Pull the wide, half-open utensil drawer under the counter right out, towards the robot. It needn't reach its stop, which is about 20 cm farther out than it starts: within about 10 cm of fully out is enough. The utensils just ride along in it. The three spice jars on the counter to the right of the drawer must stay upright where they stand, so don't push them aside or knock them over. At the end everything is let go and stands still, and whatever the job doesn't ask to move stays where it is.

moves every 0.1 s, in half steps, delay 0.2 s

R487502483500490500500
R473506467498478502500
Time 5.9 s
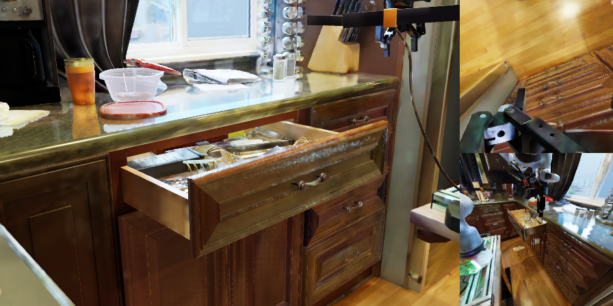C518 R627536582514599501405513473087e677433484

R450510438498460502500
R434512417497446504500
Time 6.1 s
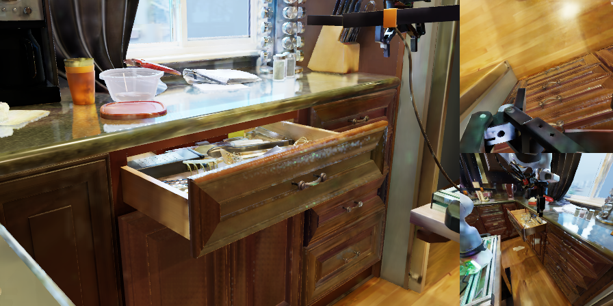C518 R625536581514599501406514470087e677433484

R421514396497434506500
R415514383497428508500
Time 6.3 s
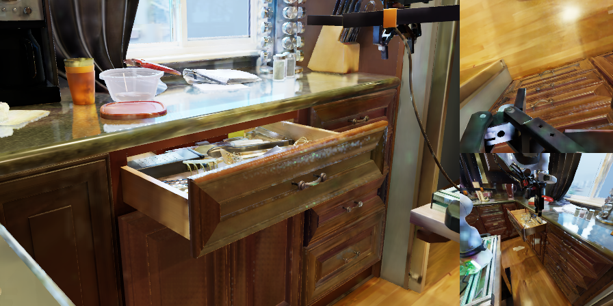C518 R621538576514599501410513458087e678433483

R414514379497424508500
R414514379497422508500
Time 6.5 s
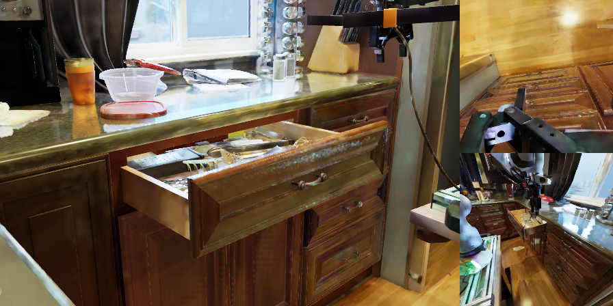C518 R613540568513599502419512443087e680433482

R416514381495422507500
R416516381495422507500
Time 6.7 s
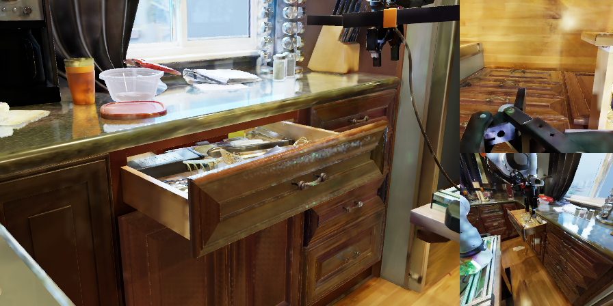C518 R606541558512599503432511428087e681433481

R413518383495422507500
R411520384495420507500
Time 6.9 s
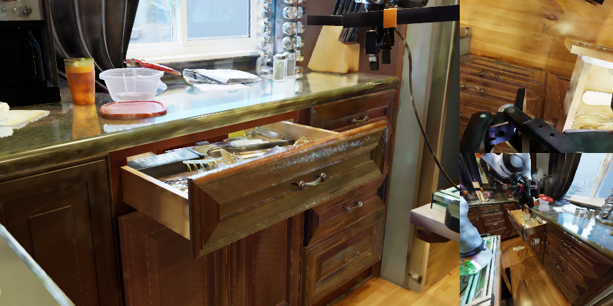C518 R599543549510599504448509415087e683433481

R411524384493420507500
R407530386493420505500
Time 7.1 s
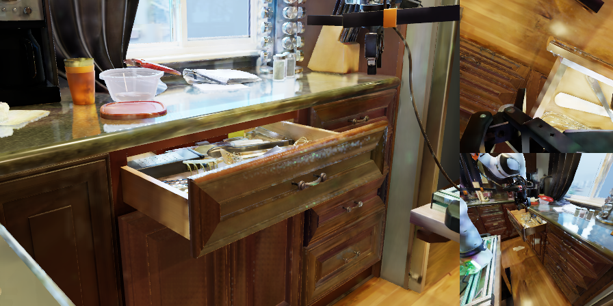C518 R591544538507600505471507405087e684433482

R407534388491422504500
R403536387491422504500
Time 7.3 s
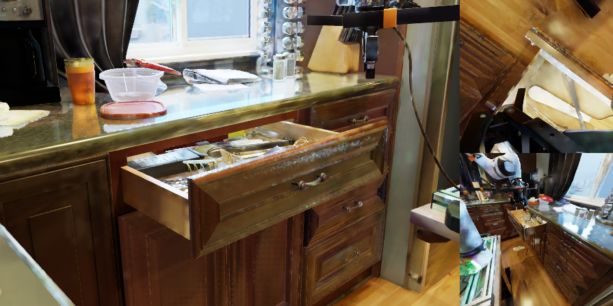C518 R586546531506600506486506401087e683433483

R398536388489422504500
R394538389489422502500
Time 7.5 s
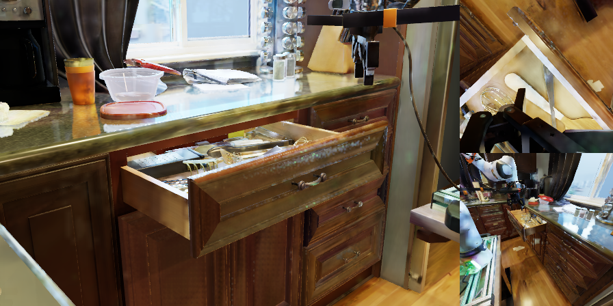C518 R580549522504600506506505400087e680433485

R399542396489426502500
R404546403489430502500
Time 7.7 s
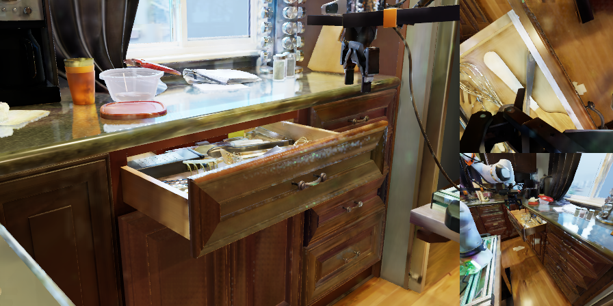C518 R574551514502600505526504403087e676432488

R418548424492440501500
R431548441494448501500
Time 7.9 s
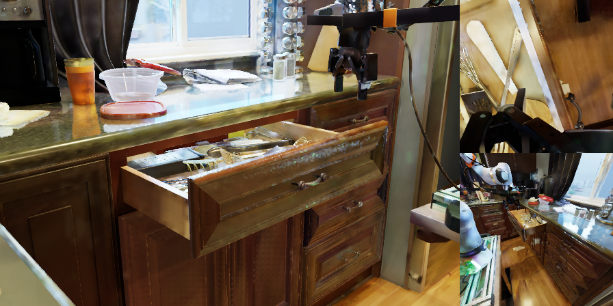C518 R567555506501600503543502410087e671432490

R450542464496460501500
R463534481496470501500
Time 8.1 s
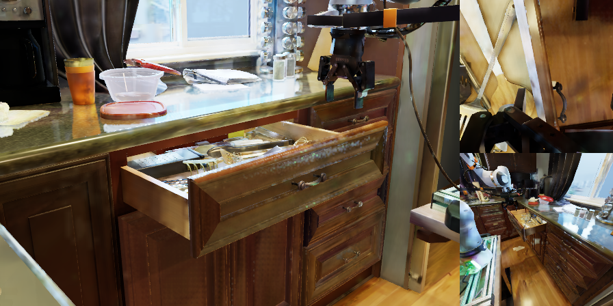C518 R563559500500600501555501416087e665432492

R473520493498482502500
R478506498500488502500
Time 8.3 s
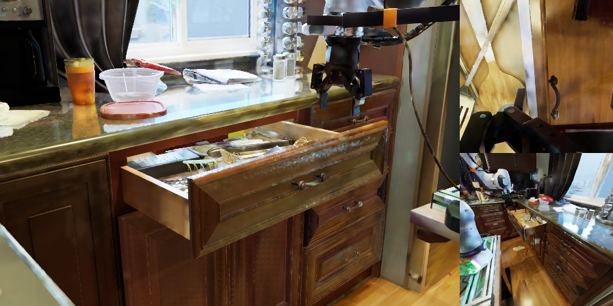C518 R561562498500600500561500421087e661433494

R482498501502492502500
R484494501502494502500
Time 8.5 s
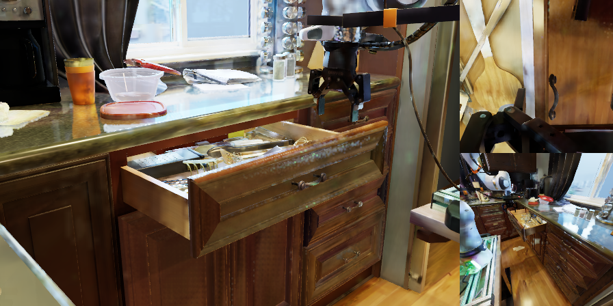C518 R560564497501600499563499423087e659433495

R486494501
R488494500
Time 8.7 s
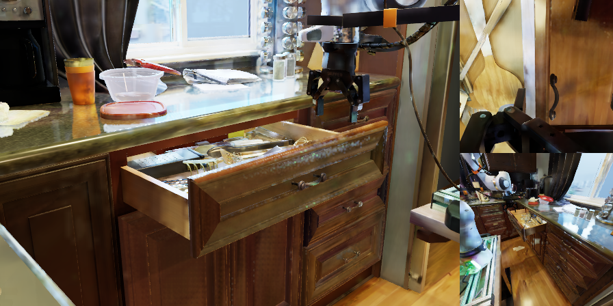C518 R560564498501600500564499423087e659433495

R490496500
R492498499
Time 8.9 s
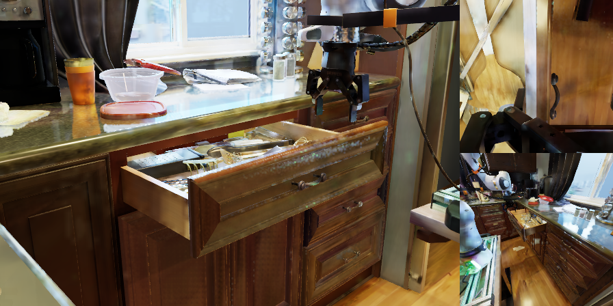C518 R559563498500600500564500424087e659433495

R496500499
hold
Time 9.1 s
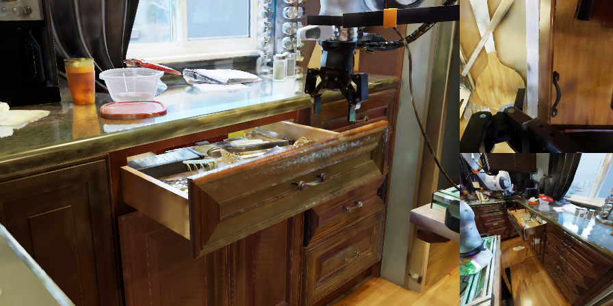C518 R559563498500600500565500424087e659433495

hold
hold
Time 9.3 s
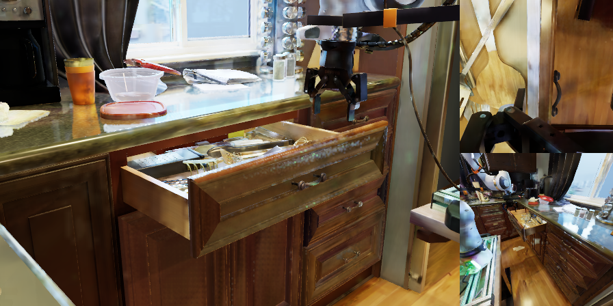C518 R558563498500600500565500424087e658433495

hold
hold
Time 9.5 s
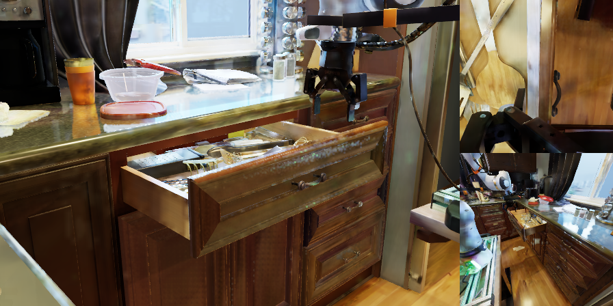C518 R558563498500600500565500424087e658433495

R491524515500500500488
R483548527500500500488
R485578526498500500479
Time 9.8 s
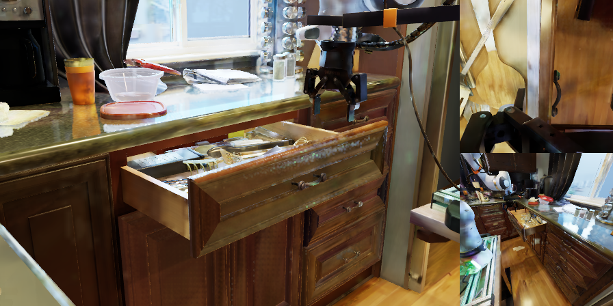C518 R558563498499600500566500425084e657434495

R488600522498502498488
R494596513498504498479
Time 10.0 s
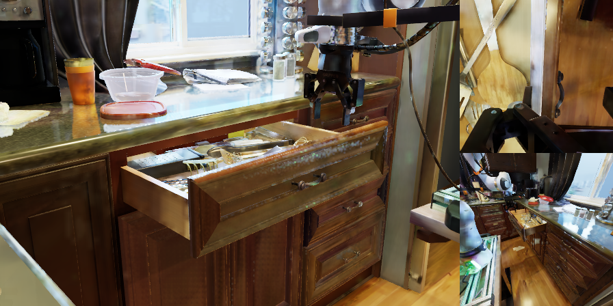C518 R557567499499600500567501426073e654434497

R497584508498506498490
R497550506498506498460
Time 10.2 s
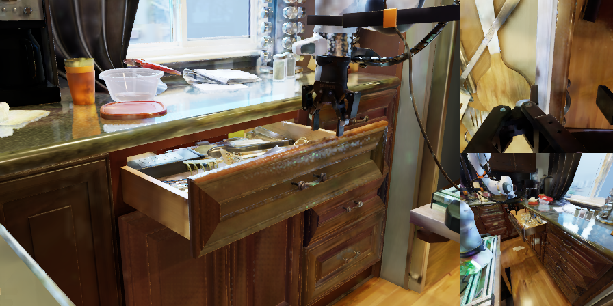C518 R556575500499600500567501426062e649436500

R497524506500506500460
R497504508502506500460
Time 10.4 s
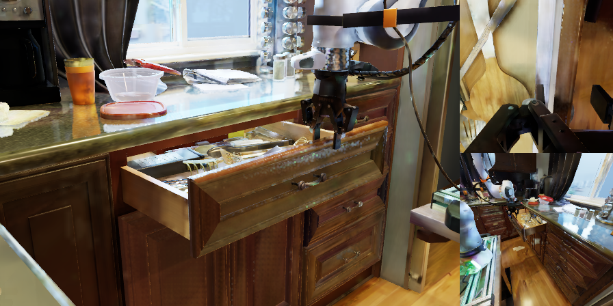C518 R557581500500600499567499426051e645438502

R498496510502506500460
R501496508502506500469
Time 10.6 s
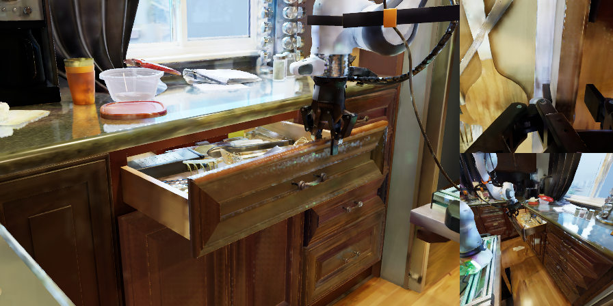C518 R556582500500600499567499426030e643438503

R504498503500506500480
R504498503500506500480
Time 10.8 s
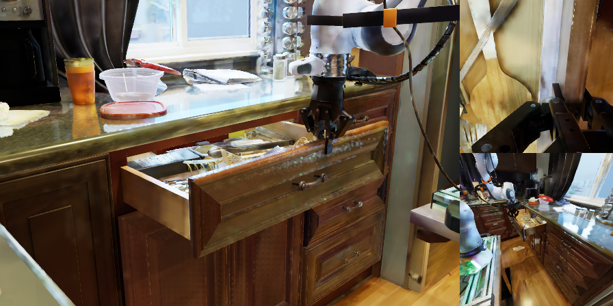C518 R555582501500600499567500426019e643439503

R504498503500506500480
R504498503
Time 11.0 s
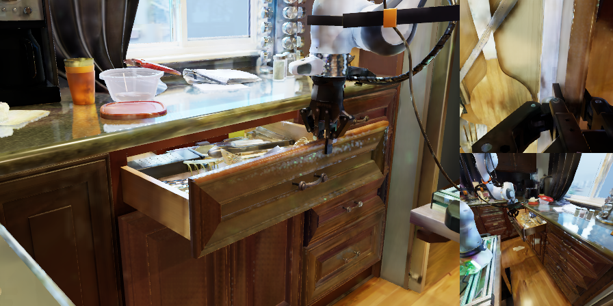C518 R555582501500600499567500426019e643439503

R504498503
R504498503
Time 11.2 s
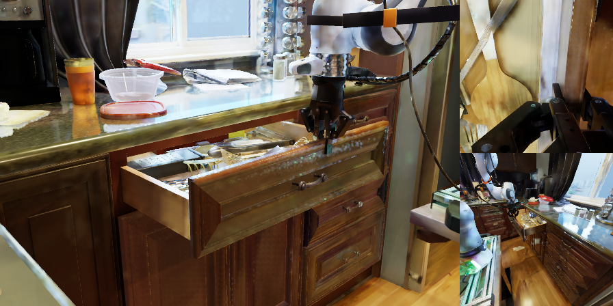C518 R555582501500600499566500425019e643439503

R504498503
R514498492
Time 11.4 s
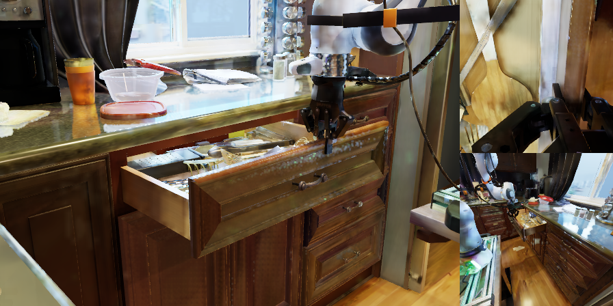C518 R555582501500600499565500424019e643439503

R524498482
R542498461
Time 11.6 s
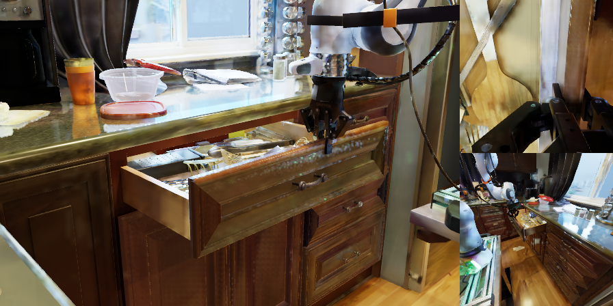C518 R555582501500600499565500424019e643439503

R560498440
R578498419
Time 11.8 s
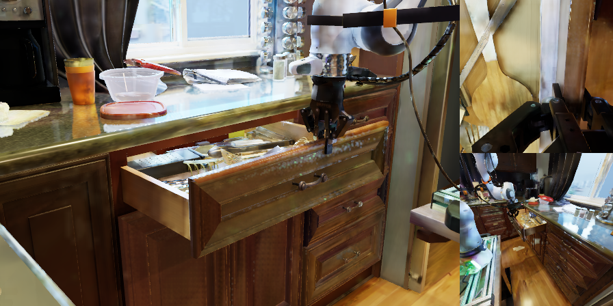C518 R556582500499600499565500424019e644438503

R590498405
R598498396
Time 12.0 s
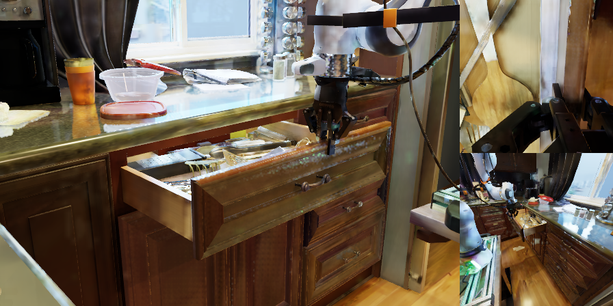C518 R558582497499600499564500424019e645437501

R598498394
R596498397
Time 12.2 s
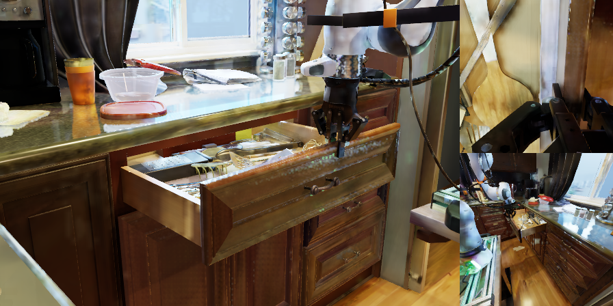C518 R564582491499600499564500423019e649436498

R593498401
R585498410
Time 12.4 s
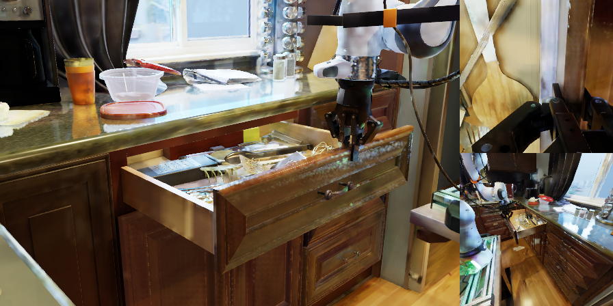C518 R570582484500600499564500423019e652435495

R580498417
R565498433
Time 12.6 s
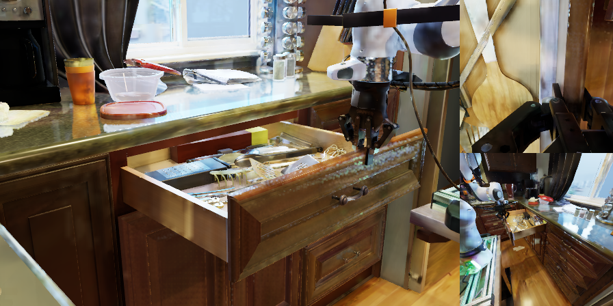C518 R575581477500600499564499423019e656434493

R554498447
R537498466
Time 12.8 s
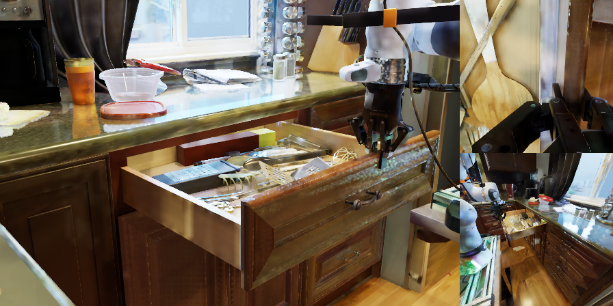C518 R580581472500600499564499423019e659433490

R524498482
R514498492
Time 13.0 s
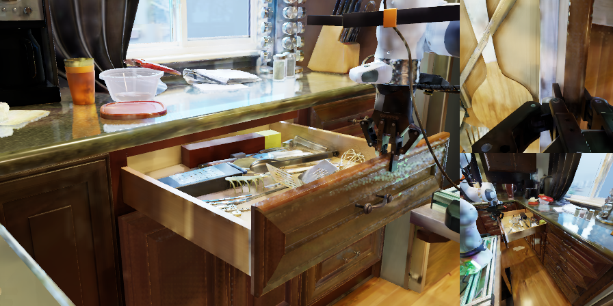C518 R583581469500600499564499423019e661433489

R511498496
R511498496
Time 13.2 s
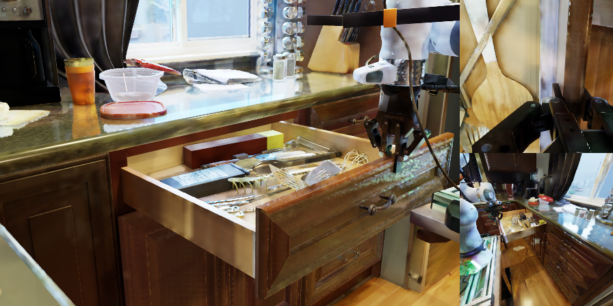C518 R583581468500600499564499423019e662433489

R511498496
R511498496
R511498498
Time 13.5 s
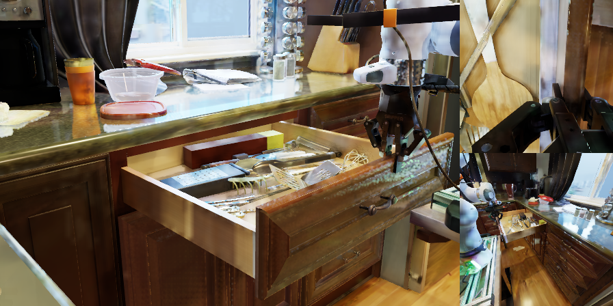C518 R583581468500600499564499423019e662433489

R511498498
R508498499
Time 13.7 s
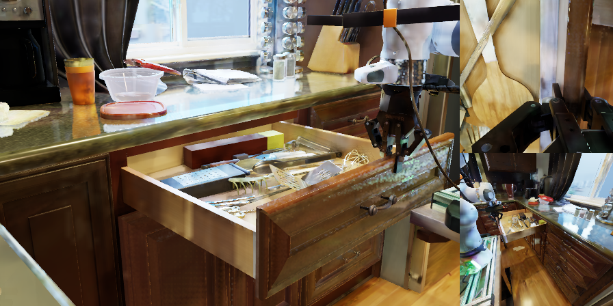C518 R584581468499600499564500423019e662433489

R508498501
R504498501502496498534
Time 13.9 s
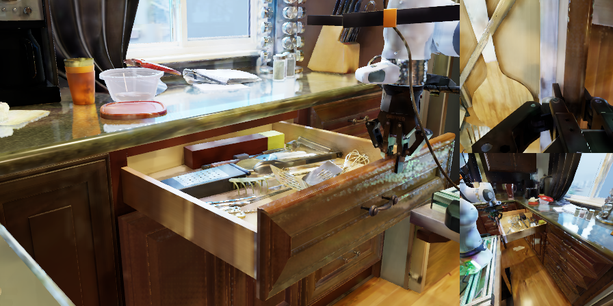C518 R584581468499600499564500423019e662433489

R500500500502496498534
R500474500502496498540
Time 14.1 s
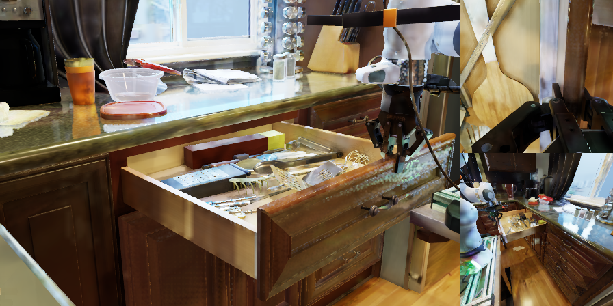C518 R584581468499600499564500423020e662433489

R496448501502496498540
R494408501502496500540
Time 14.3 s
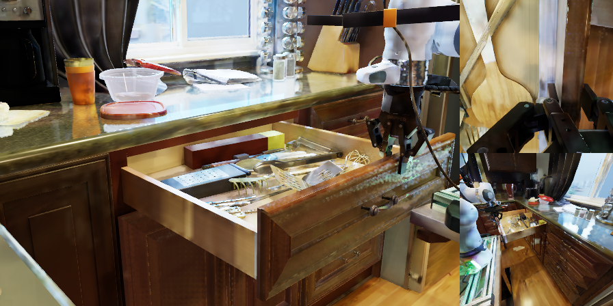C518 R585582468500600499564500423039e663433488

R492378501500494500538
R490372500500494502528
